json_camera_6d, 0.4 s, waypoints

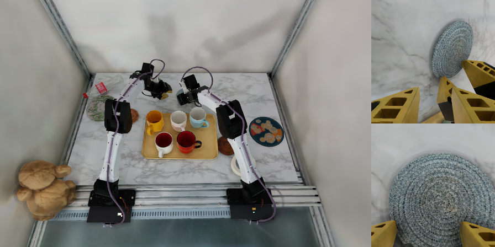R 0 -149 1181, -28 -4 96, 89 -40 24, 58. L -94 -168 1151, 65 18 74, 68 -58 -46, 28. Camera 951, 0 -52 -85
{"right": {"position": [0.000, -0.149, 1.181], "rotation": [-0.372, -0.917, -0.144, 0.886, -0.397, 0.240], "gripper": 0.058}, "left": {"position": [-0.094, -0.168, 1.151], "rotation": [-0.341, -0.797, 0.498, 0.678, -0.575, -0.457], "gripper": 0.028}}

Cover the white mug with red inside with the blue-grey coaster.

{"right": {"position": [-0.013, -0.166, 1.147], "rotation": [-0.381, -0.911, -0.155, 0.876, -0.410, 0.254], "gripper": 0.057}, "left": {"position": [-0.093, -0.169, 1.150], "rotation": [-0.337, -0.801, 0.494, 0.681, -0.570, -0.460], "gripper": 0.028}}
